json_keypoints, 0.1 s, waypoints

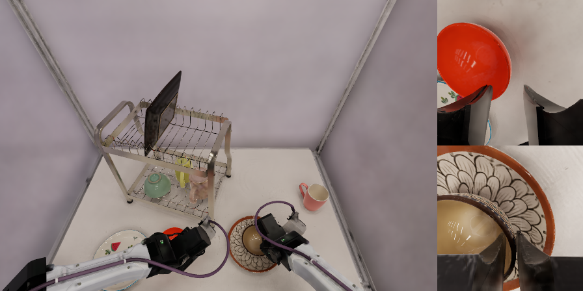R 220 -231 55, 42 -21 -88, -69 -71 -16, 9. L 196 71 92, 47 -10 -88, -67 -69 -28, 33. Camera -51 -56 877, 69 1 -72, 1 -100 0
{"right": {"points": [169.7, -206.8, 160.8, 229.9, -221.2, 56.9, 210.0, -241.8, 52.3]}, "left": {"points": [139.7, 83.7, 196.8, 178.5, 53.2, 84.2, 214.3, 89.7, 99.3]}}

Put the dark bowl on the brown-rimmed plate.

{"right": {"points": [168.5, -205.9, 155.7, 224.6, -220.9, 50.2, 210.9, -235.1, 46.8]}, "left": {"points": [140.3, 84.1, 196.5, 179.0, 52.7, 84.0, 215.3, 89.9, 99.2]}}
